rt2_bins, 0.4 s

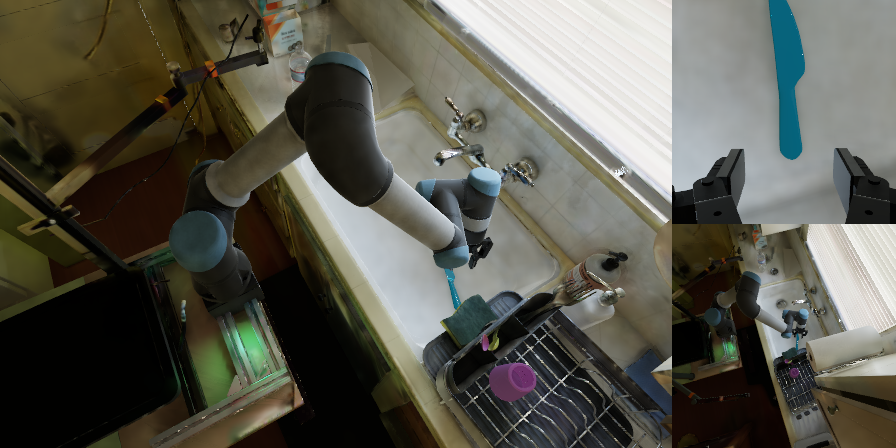R 600 -266 122, -16 -32 -93, 91 -43 -1, 50. Camera 80 -459 1121, 24 42 -87, 87 -49 0

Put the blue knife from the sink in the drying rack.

0 123 116 107 131 125 132 103
